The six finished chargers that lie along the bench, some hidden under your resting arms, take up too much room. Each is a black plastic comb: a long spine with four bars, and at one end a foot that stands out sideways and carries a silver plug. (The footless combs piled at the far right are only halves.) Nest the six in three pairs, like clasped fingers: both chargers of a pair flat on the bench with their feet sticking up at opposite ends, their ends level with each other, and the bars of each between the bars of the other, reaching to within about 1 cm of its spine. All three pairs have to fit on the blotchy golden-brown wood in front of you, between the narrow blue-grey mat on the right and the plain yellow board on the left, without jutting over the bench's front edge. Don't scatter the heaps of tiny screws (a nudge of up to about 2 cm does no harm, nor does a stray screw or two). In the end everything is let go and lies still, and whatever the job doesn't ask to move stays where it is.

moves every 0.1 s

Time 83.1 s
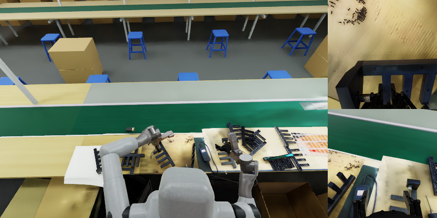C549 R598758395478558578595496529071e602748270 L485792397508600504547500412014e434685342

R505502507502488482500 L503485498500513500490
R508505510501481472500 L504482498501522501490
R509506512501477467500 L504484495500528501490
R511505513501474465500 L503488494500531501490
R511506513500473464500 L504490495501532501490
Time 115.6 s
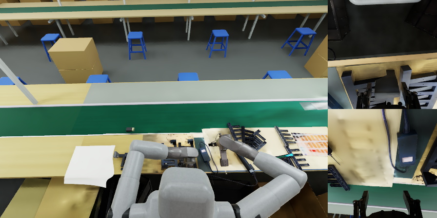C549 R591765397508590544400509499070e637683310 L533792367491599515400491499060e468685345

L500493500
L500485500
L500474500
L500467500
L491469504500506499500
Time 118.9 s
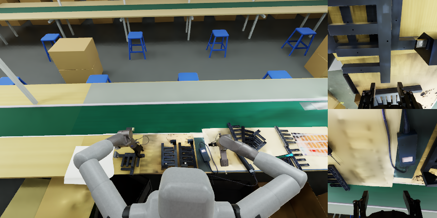C549 R591765397508590544400509499070e637683310 L456787388530595501507497600045e411677329

L500524499
L499518499
L499509500500500500462
L500504500500500500462
L500501500500500500474
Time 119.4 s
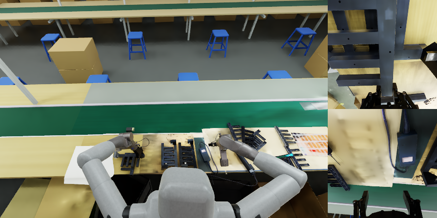C549 R591765397508590544400509499070e637683310 L456793388530595500507497600022e413681331

L500500500500500500486
L500500500500500500486
L500500500500500500486
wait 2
L500494500
L500488500
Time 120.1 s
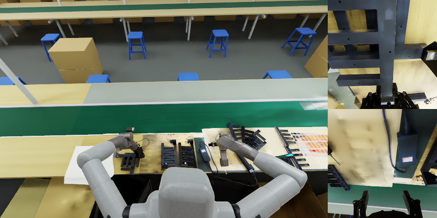C549 R591765397508590544400509499070e637683310 L456793388530595500507497600022e413681330

L500473501
L500462501
L501473503
L502489503
L501498500
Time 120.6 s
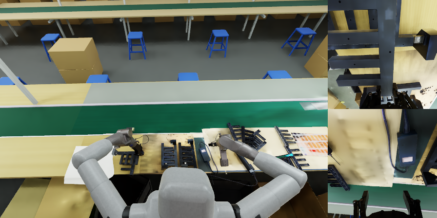C549 R591765397508590544400509499070e637683310 L456782388530595500507497600022e410675328

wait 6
L500500504500492501490
L501500509500485501490
L501499514501478502490
L501500516501472503490
L501501516500470503490
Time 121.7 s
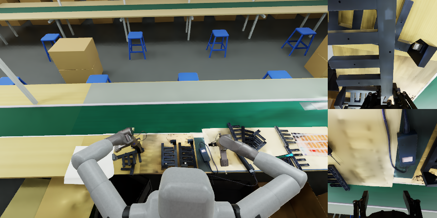C549 R591765397508590544400509499070e637683310 L456782395524596512469496595022e410676328

L502501517500470503490
L502501517500470503490
L503501517499469503490
L503502517499469503490
L503503518499470502490
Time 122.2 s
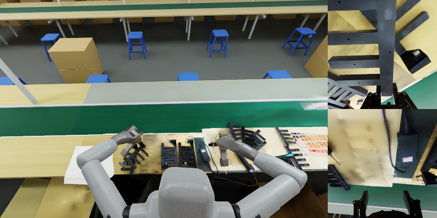C549 R591765397508590544400509499070e637683310 L456782404508598521422493563022e413682330

L503507518498470502490
L502509518498469502490
L503513517498470502490
L501517516497472502490e529512517
L501522514498476501490e531511516
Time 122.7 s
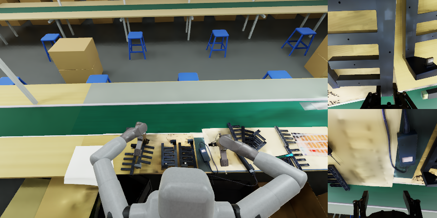C549 R591765397508590544400509499070e637683310 L457787412495598517401493514022e423692336

L497524514498479503490
L497529507498487502490
L500532503499494501490
L498528499
L498522499
